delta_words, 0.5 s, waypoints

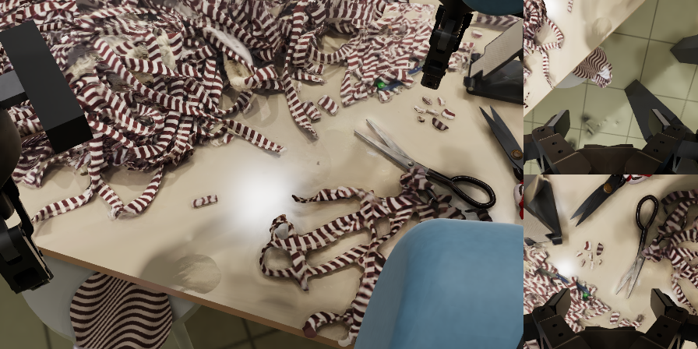R 223 610 548, 0 100 -1, -40 -1 -92, 85. L -195 466 233, 0 100 0, 50 0 -87, 85. Camera 768, 0 85 52, 100 0 0

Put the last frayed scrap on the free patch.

R left 1 up 6 tipaway 0 open 1 L right 0 close 1
